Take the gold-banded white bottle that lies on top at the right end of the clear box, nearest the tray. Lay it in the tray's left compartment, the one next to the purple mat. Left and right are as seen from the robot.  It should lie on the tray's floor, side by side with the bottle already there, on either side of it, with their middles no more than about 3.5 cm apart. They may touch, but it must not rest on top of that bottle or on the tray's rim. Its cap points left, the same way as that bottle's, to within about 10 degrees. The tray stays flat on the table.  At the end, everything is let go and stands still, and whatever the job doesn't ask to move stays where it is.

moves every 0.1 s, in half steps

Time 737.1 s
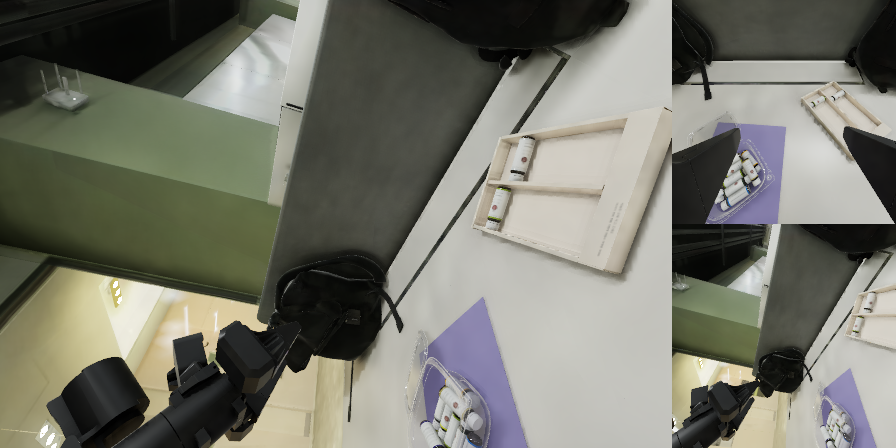C508 R409509319507564576599501489087

R496508500498498500460
R494516501498496500460
R488540501496490498464
R482554502494486497485
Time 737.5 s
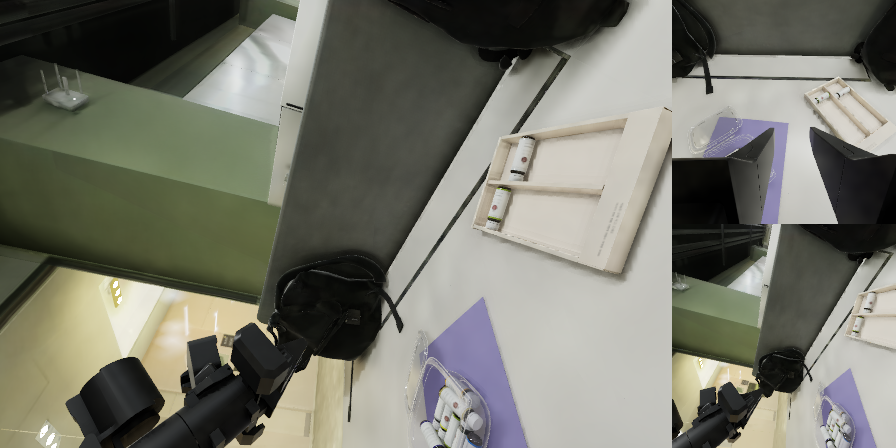C508 R407515319504566575600501494032

R472576503490480497506
R466592504488474497500
R458610505486468498500
R456620503483466496500
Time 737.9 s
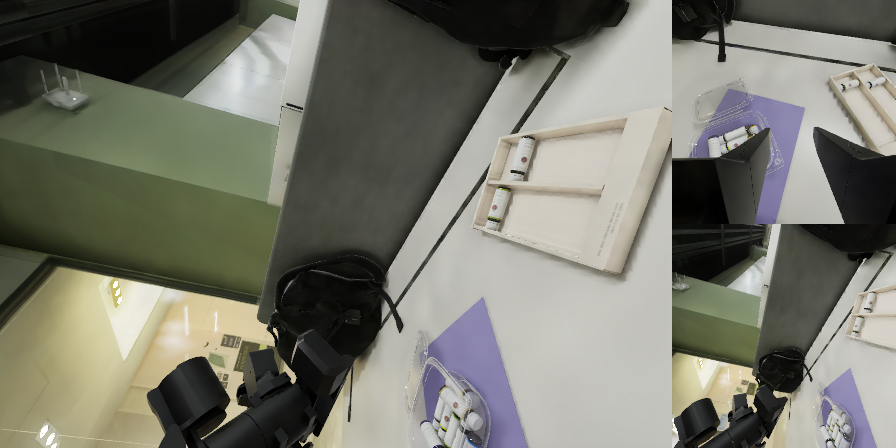C508 R400534319492573568599500513035

R454624503483466496500
R456624505483466496500
R458614505483470496500
R460604505485472496500
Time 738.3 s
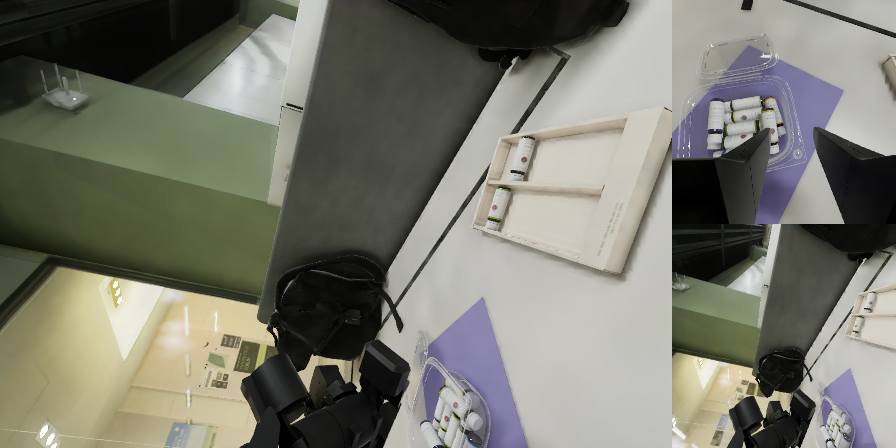C508 R391558319479580556594500535035

R468582502490476497500
R476568501490482499500
R486544502494488499500
R490528503498492498500
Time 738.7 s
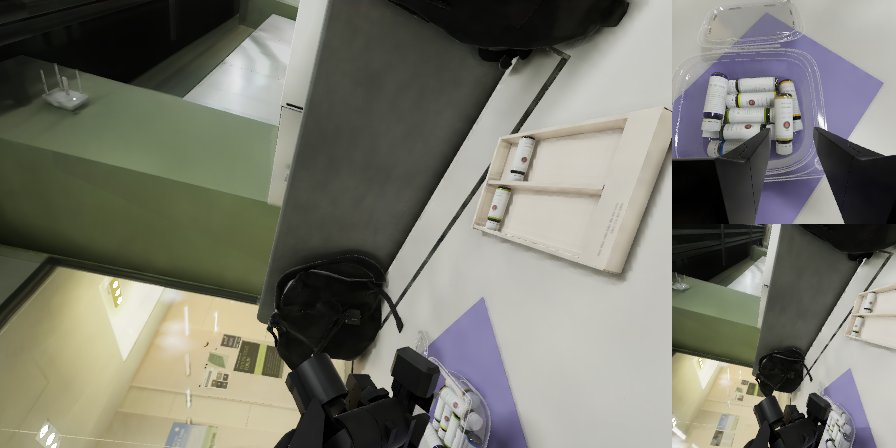C508 R387570319474584548589502545035

R494512503
R498506500
hold
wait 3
R498504504
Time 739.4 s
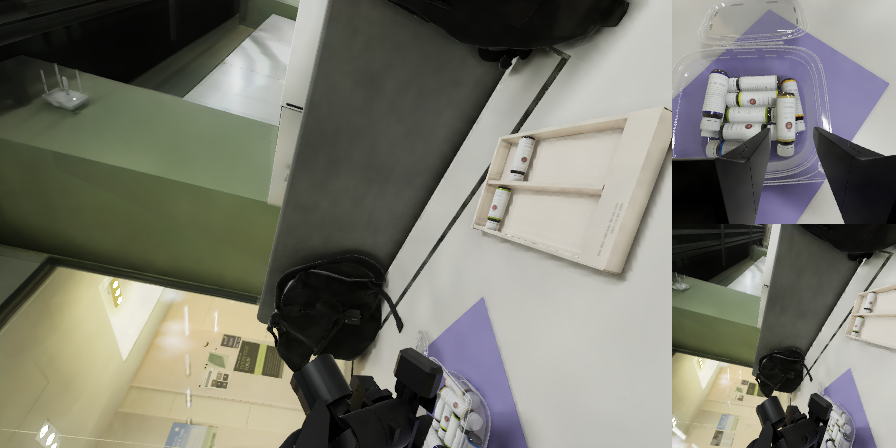C508 R386571319473584548589502547035

R496510504
R491518511
R488528514502502502500
R486534520
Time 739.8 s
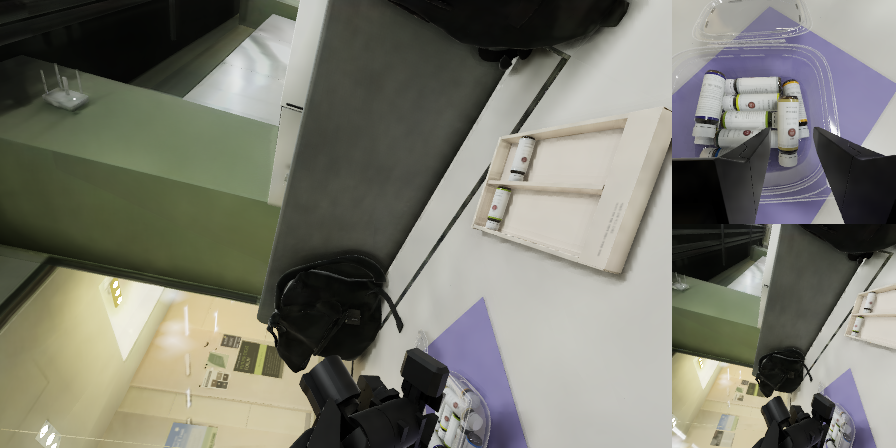C508 R384576322473583548589502546035

R486536520504502502500
R486534520
R488528520
R494524517
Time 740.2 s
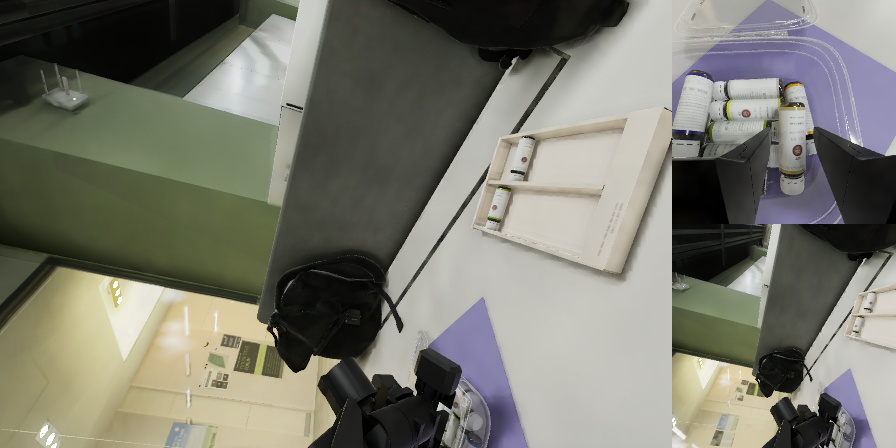C508 R382582325473583550589501546035

R494520515
R495512509
R499508506
R500504504500500500481
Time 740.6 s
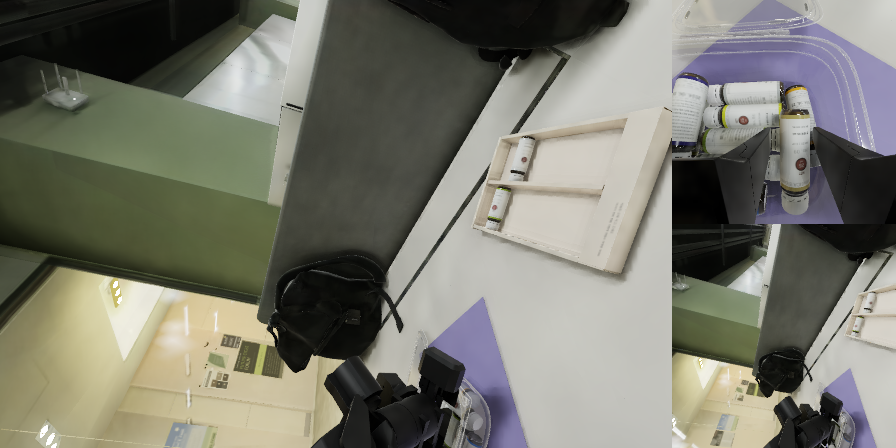C508 R381585327473582550589501546029

R500502502500500500481
R500500500500500500493
R502500500498502500495
R500500500500502500495
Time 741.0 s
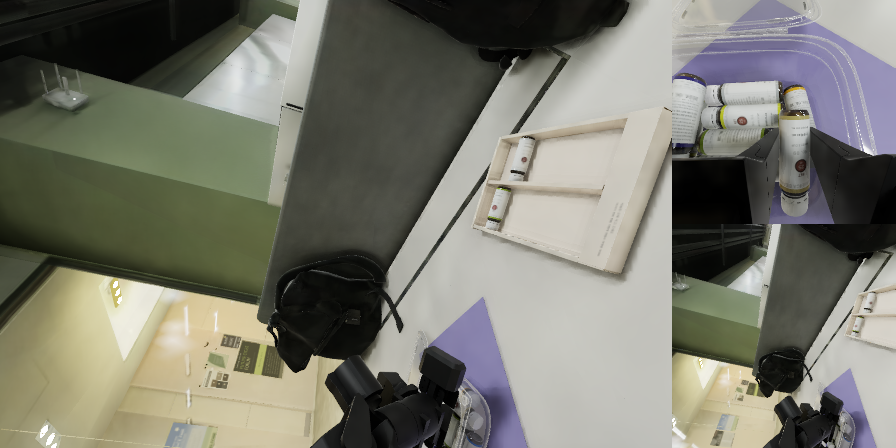C508 R381585327473582550589501546021

R500500500500500500495
R502500500500500500505
hold
hold
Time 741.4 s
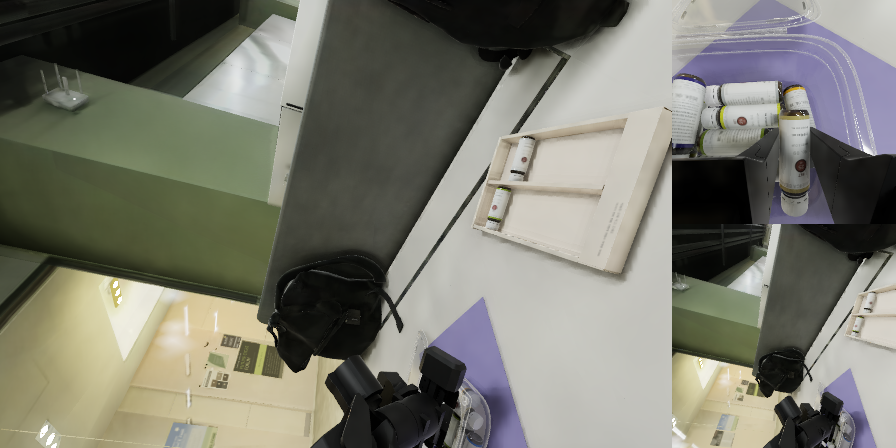C508 R381585327473582550589502545021

hold
R500494500
R500488500
R500472500
R500456502
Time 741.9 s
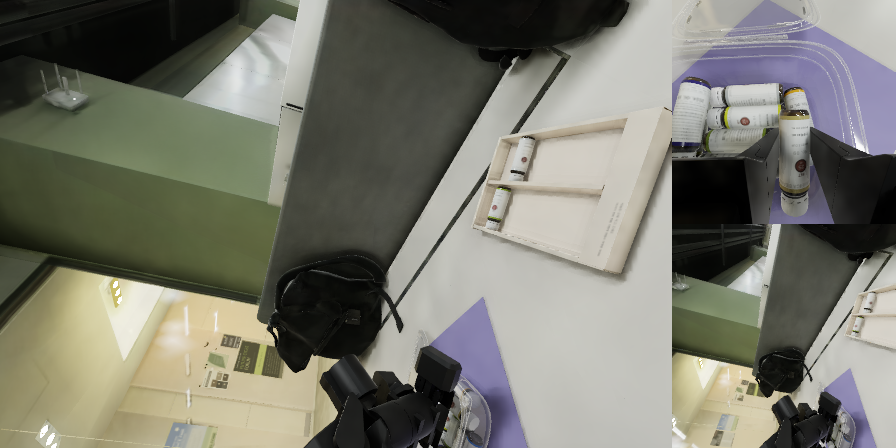C508 R381582326474583549589502545021

R502438504500506502500
R503422508500510504500
R520424518501522508500
R538434528501532512500
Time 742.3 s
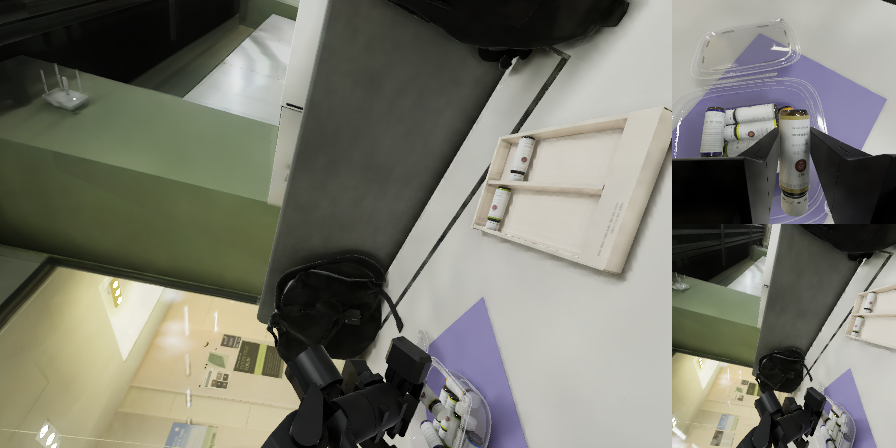C508 R384568329476582552593505536021

R563456543500546516500
R581472553498554518500
R596490563498560520500
R605500568499564522500
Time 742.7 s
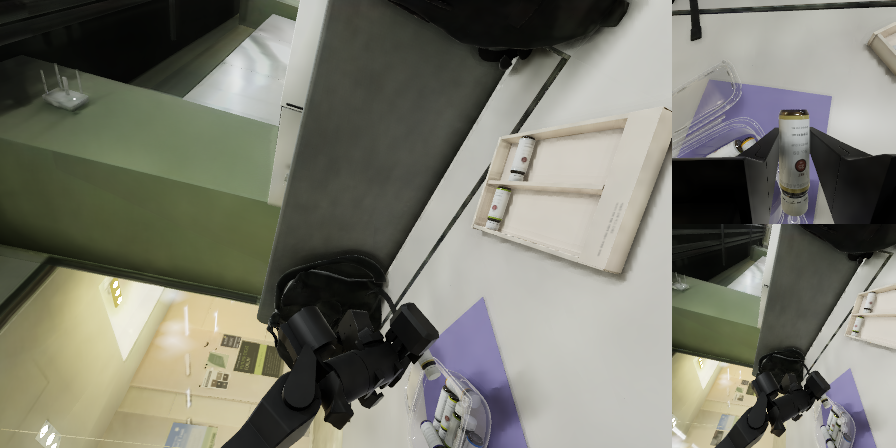C508 R401564340488581558598517497021

R609502572499566522500
R609502572499566522500
R607504570501564522500
R607508568501562522500
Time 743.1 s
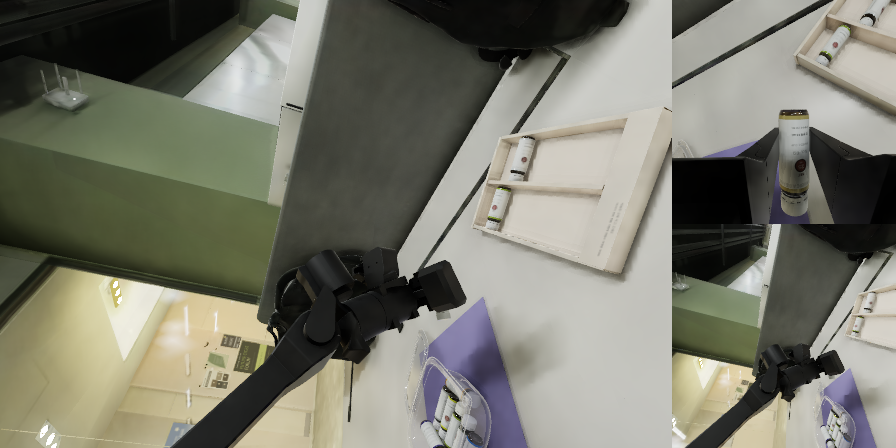C508 R423566353503581559584530454021

R600516565498556518500
R596520561500552516500
R583530553500544514500
R576534549500538514500
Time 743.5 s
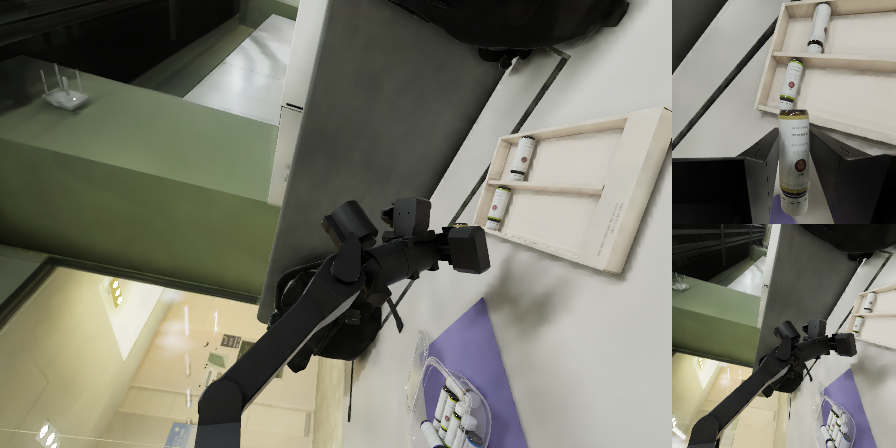C508 R441572364514583555559537428021

R561532541499530510500
R550528532499524508500
R531518523501516506500
R520510516500510504500
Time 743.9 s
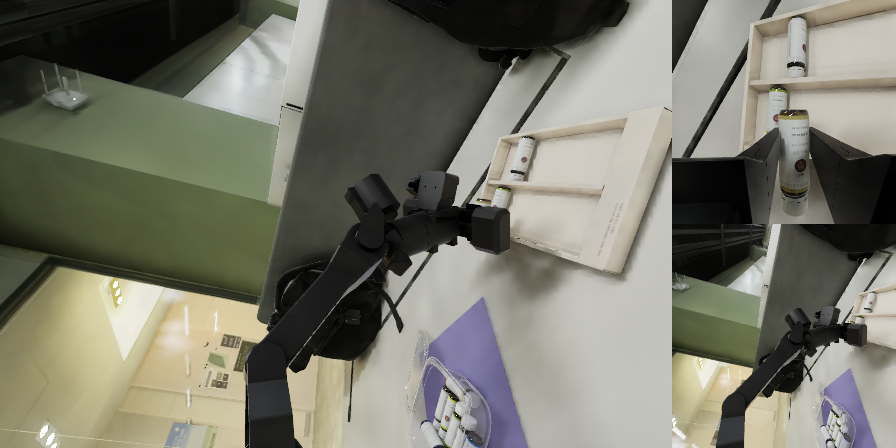C508 R450578370518584551546539420021

R507504509
R502500504
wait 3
R498496502
R513496509502502496500
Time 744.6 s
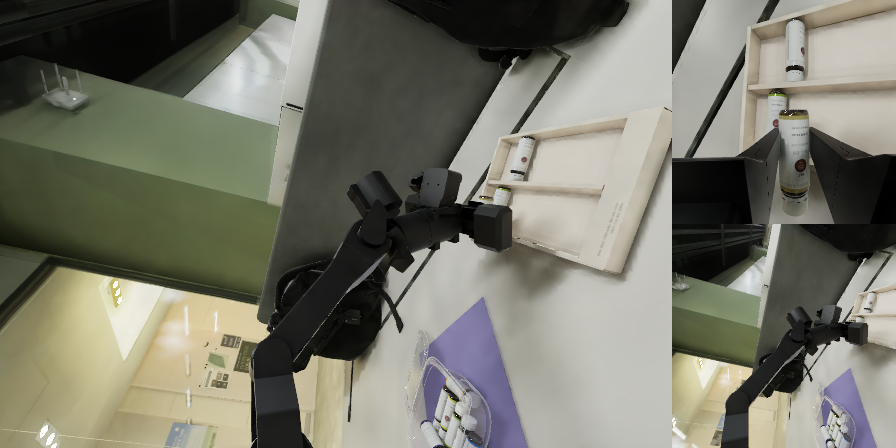C508 R451578370519584551545539419021

R524490515503502490500
R528496519503502492500
R524506515
R514516512
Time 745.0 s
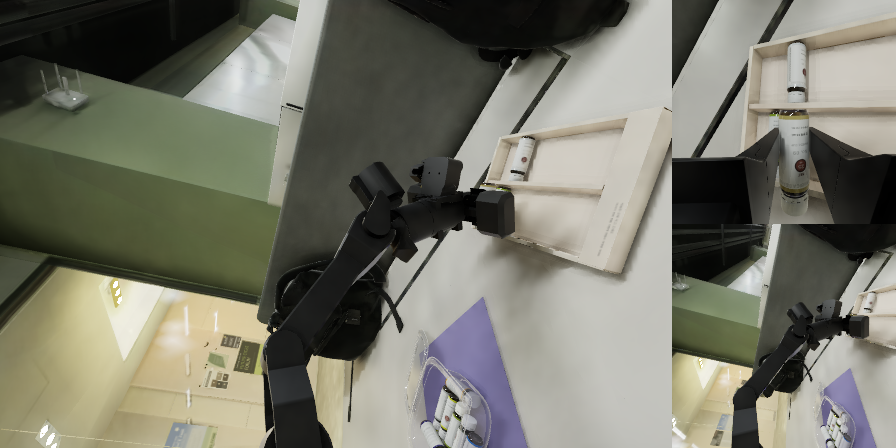C508 R456579373523582552545538419021

R505520511
R497524508
R493526505
R494524501498500502500
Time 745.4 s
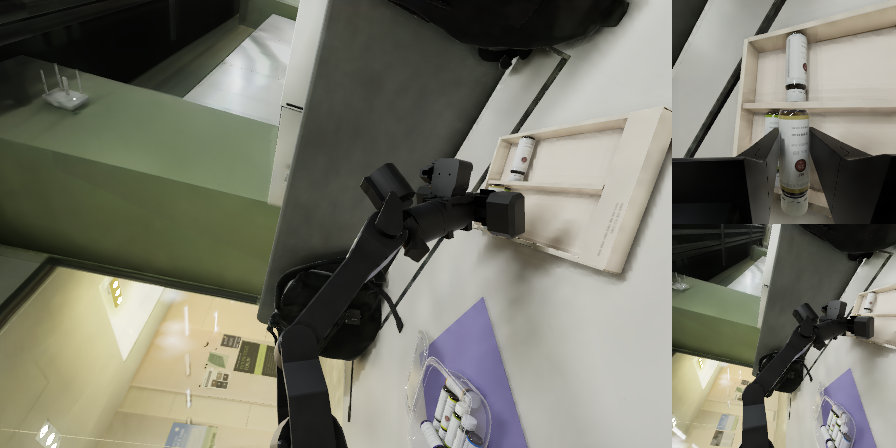C508 R455583375523583552546538419021

R496522500
R496520504497502510500
R500520504494504517500
R502518502492506517500
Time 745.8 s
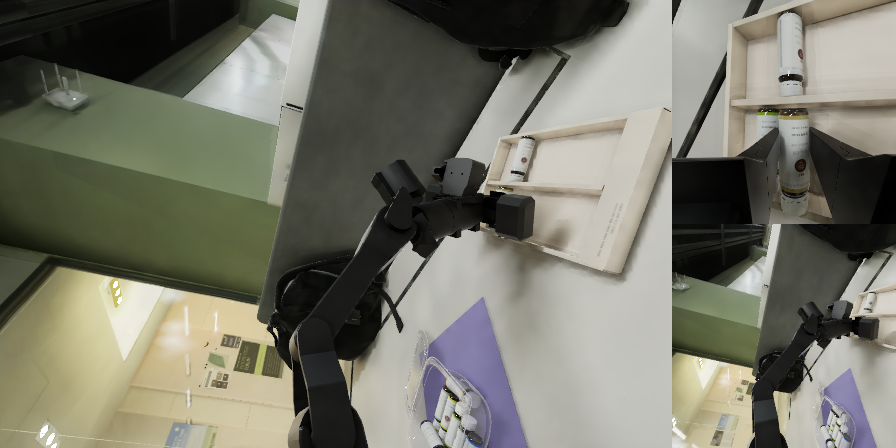C508 R455588375517586548541538417021

R502518502494504515500
R502514502497502510500
R500510502499502506500
R500504500
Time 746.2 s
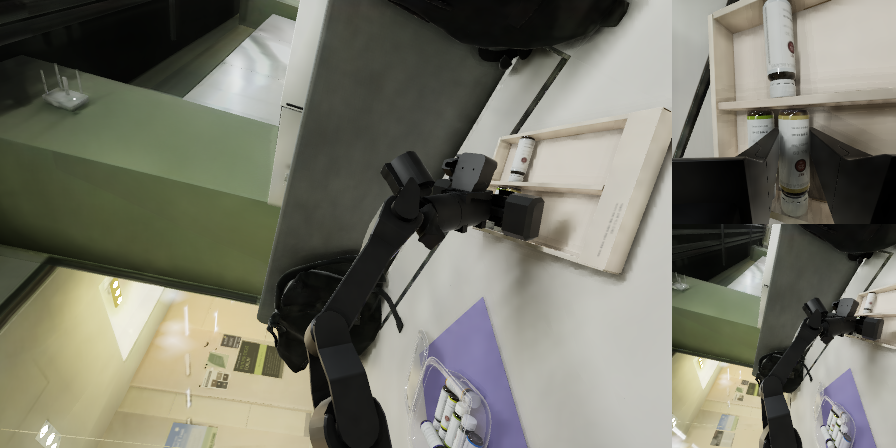C508 R456590375513588546536539415021

hold
hold
hold
R498502502500498500514
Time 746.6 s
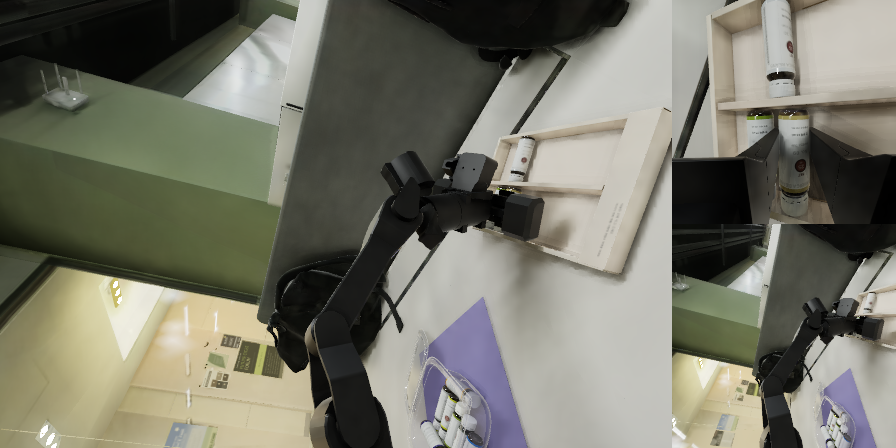C508 R456590375513588546536539415023

R498504500498498500507
R498496502
R500494500500500500495
R500488502
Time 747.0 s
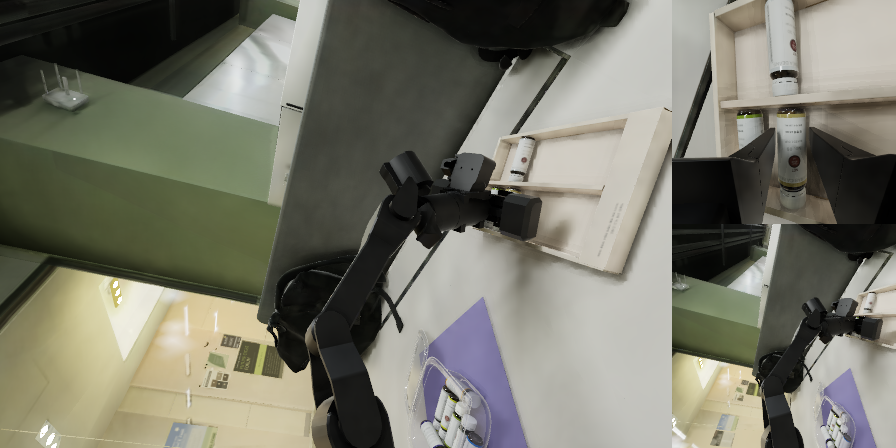C508 R455590375512588545537539415027

R498484502
R498470500
R500468496
R502450486500500500522
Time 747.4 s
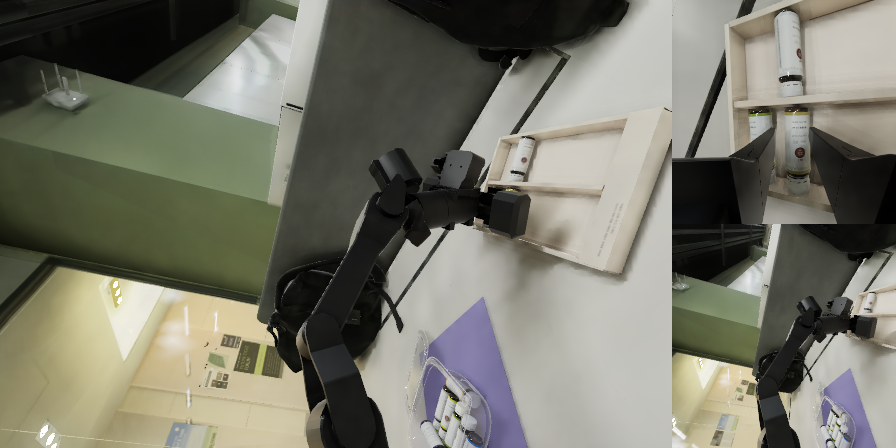C508 R455584375512588545537539415033

R505436475500500500522
R506428465500500500511
R505428461
R502448468
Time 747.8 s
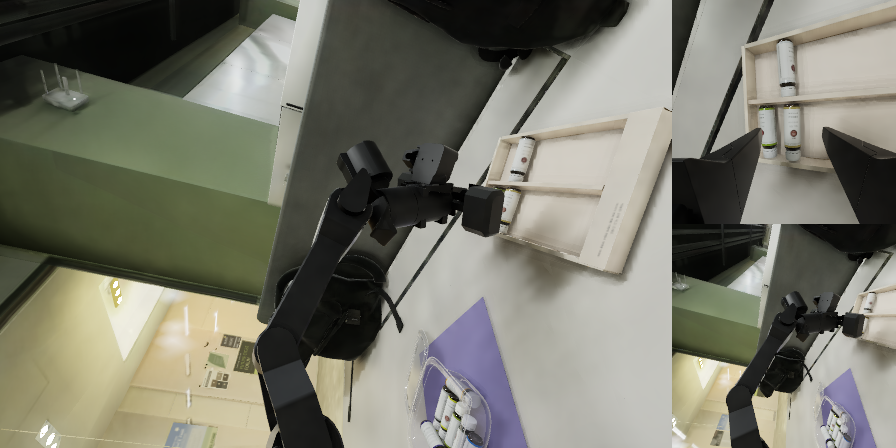C508 R456571368513588546536539415050

R504464479
R501484490
R500496496
hold
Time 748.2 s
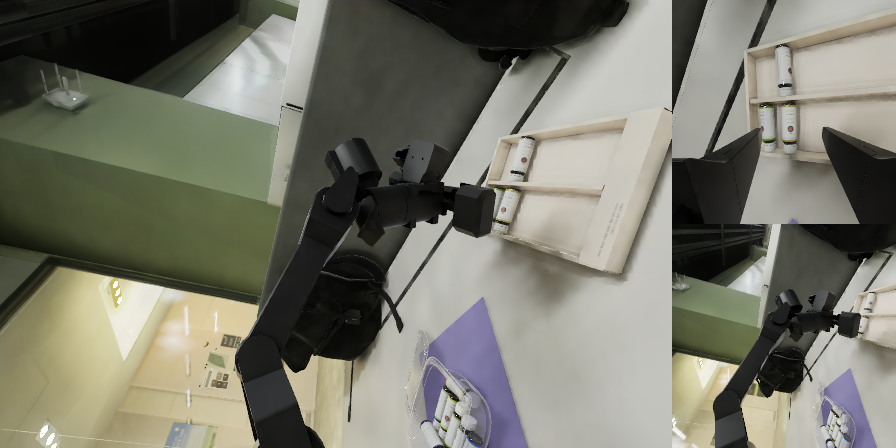C508 R457568366512588545536538415050

hold
hold
hold
R500508502500500500460
R502516504500502498460
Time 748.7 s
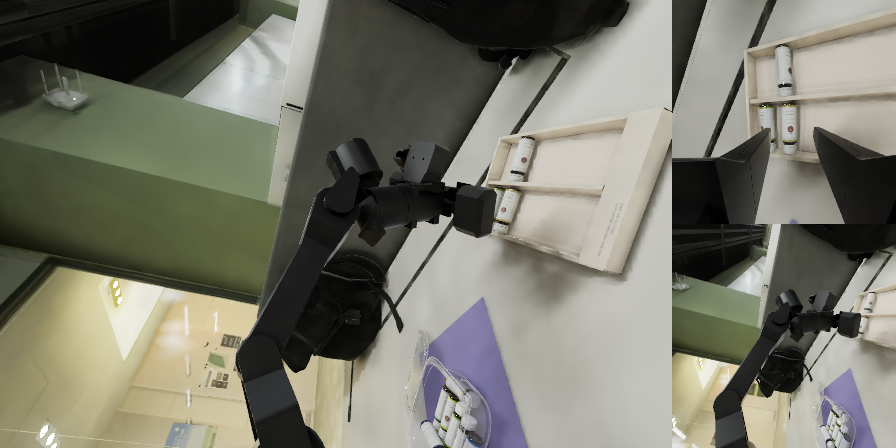C508 R457568367512588546536539415025

R497534506500500500470
R495550507500500500492
R495558509500500500506
R497562508500500500505
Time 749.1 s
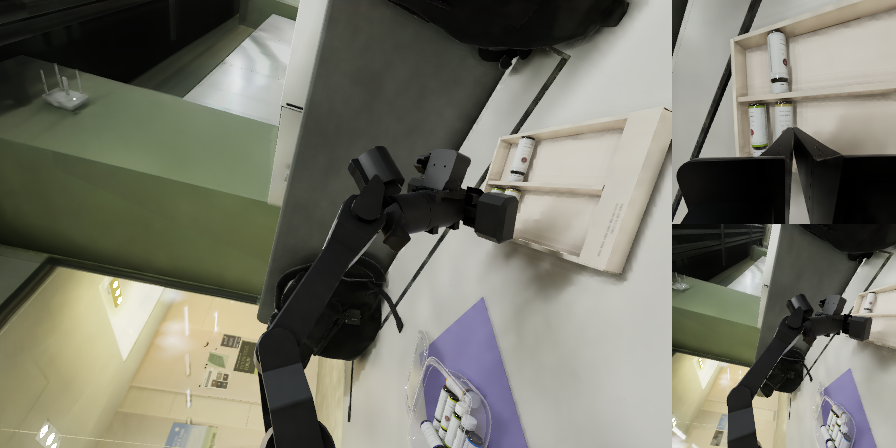C508 R456578368513588546537539415000

R495554509500500500505
R495546507500500500505
R497536506500500500505
R499530506500502500505
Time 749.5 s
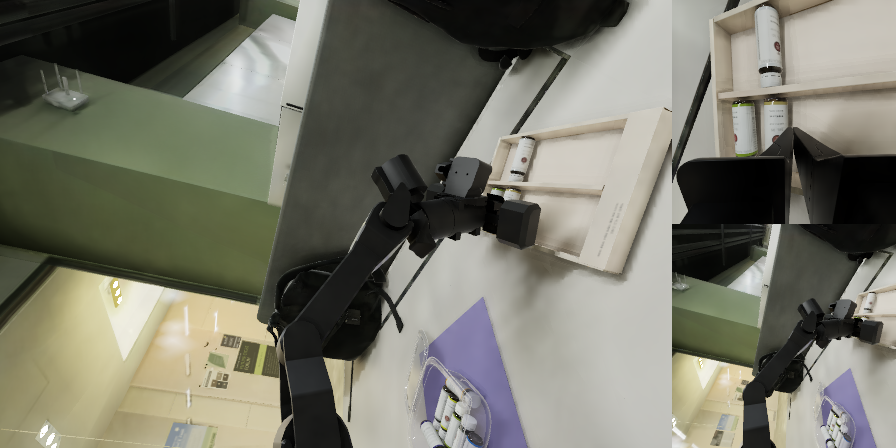C508 R455587369512588546537539415000

R497522508500500500505
R497514508500500500505
R497506506500500500505
R497502506500500500505
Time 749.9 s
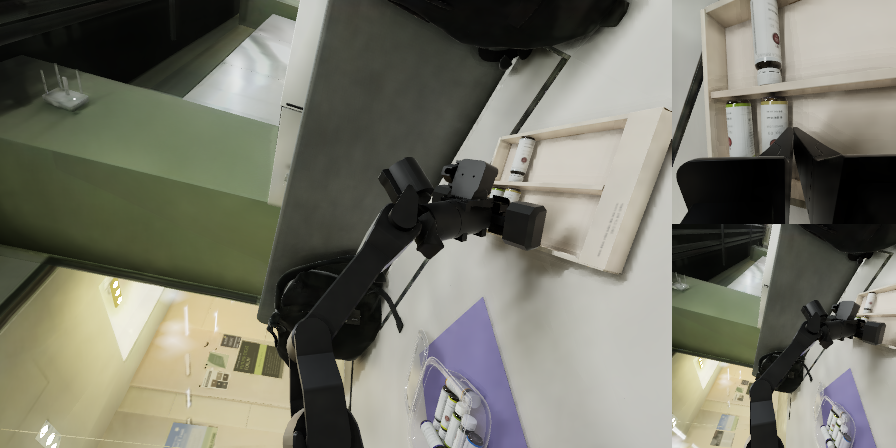C508 R454589370513588546537539415000

R497500506500500500505
R497498506500500500505
R499500506500500500505
R497500506500500500505
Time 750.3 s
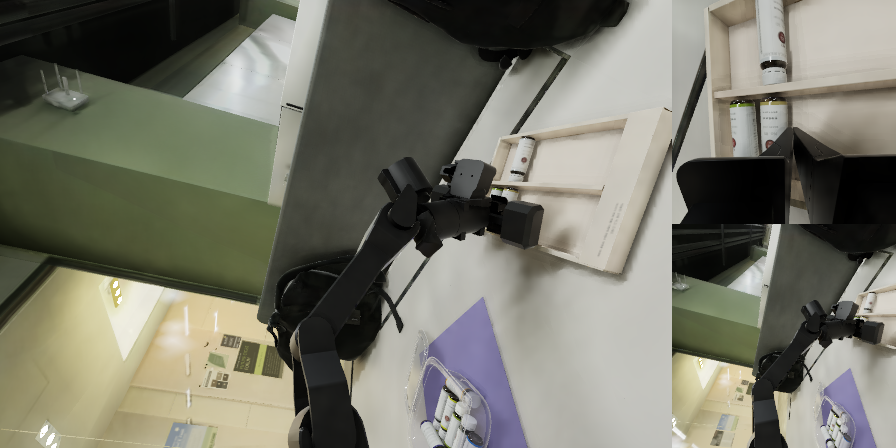C508 R454589372513588546537539415000

R497498506500500500505
R495498509500500500505
R499500506500500500505
R499500506500500500505
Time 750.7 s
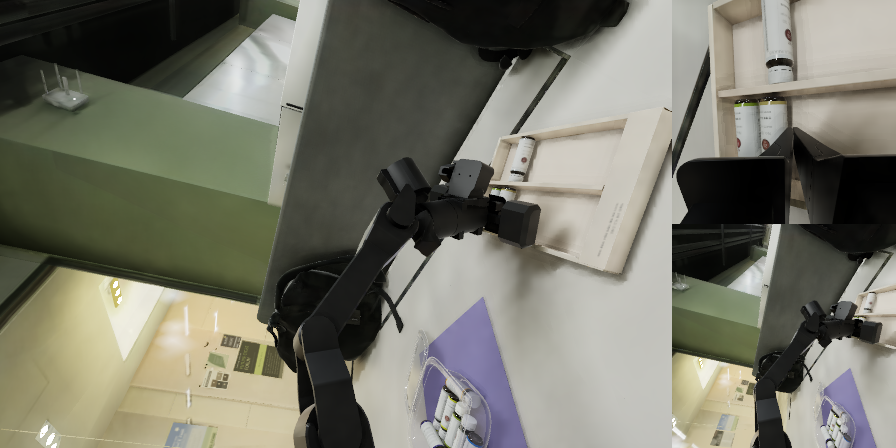C508 R453590373512588546537539415000

R500496502500500500505
R502490500500502500505
R503480494500502500505
R505468489502500498505
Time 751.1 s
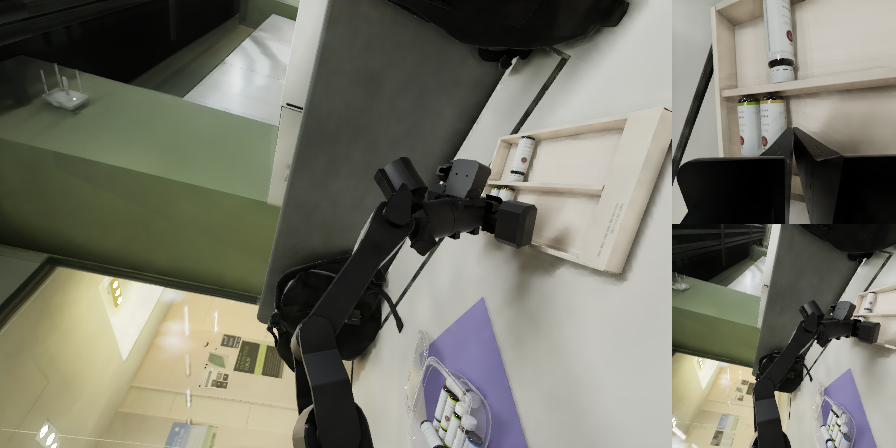C508 R453587372512588545536538415000

R508450483502500498540
R509440477500500500540
R511426477500500500535
R513422474500500500514
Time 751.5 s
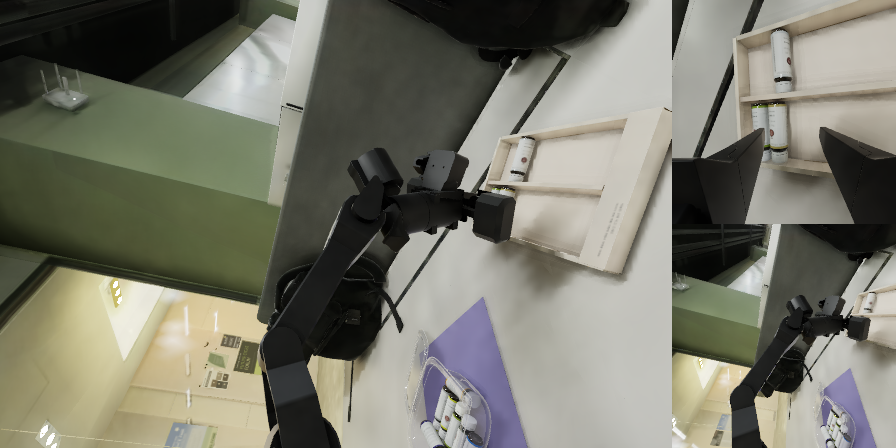C508 R455575368513588546536539415047

R510438483
R505458489
R503484494
R500496498
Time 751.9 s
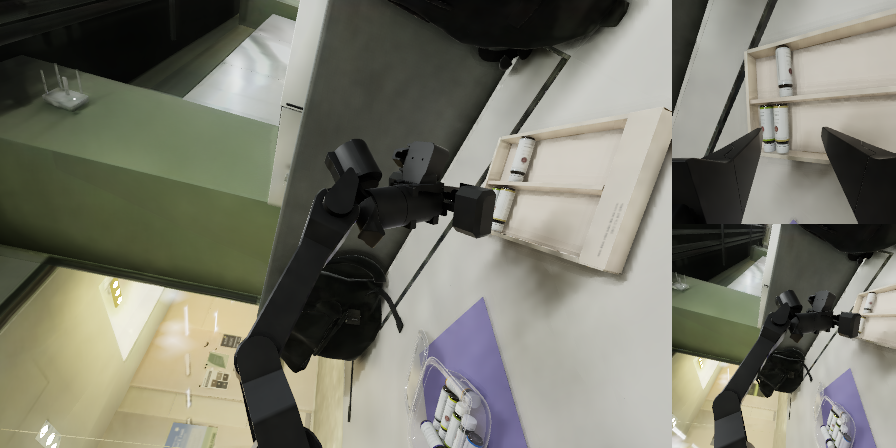C508 R457567366513588546536539415049

hold
hold
hold
hold
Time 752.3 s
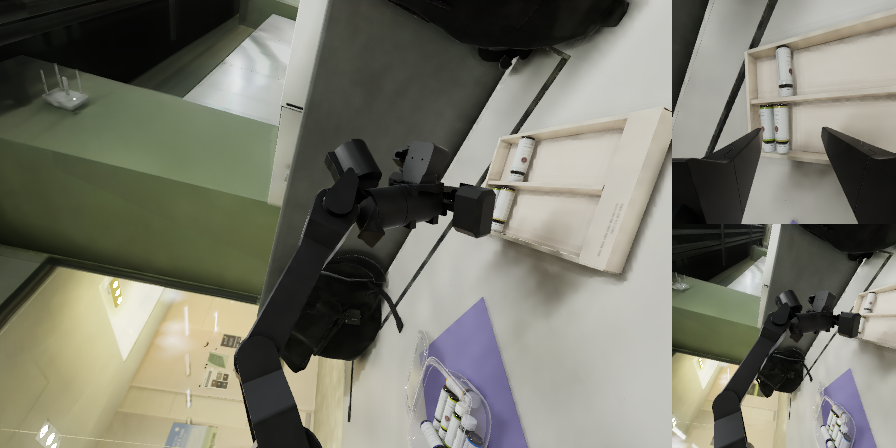C508 R457567367513588546536539415049

hold
hold
hold
hold
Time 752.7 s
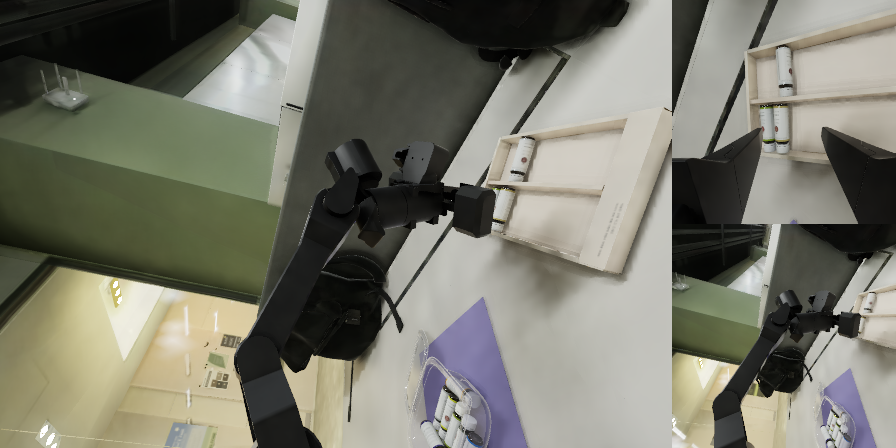C508 R457567367513588546536539415049

hold
hold
hold
hold
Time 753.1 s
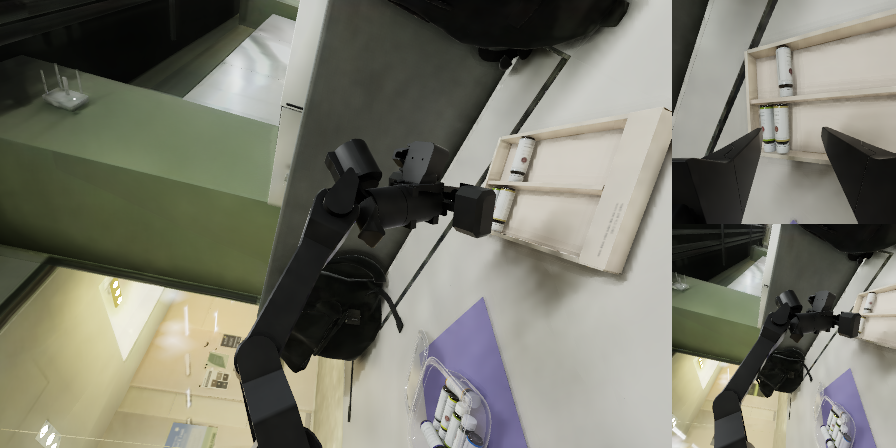C508 R457567367513588546536539415049

done
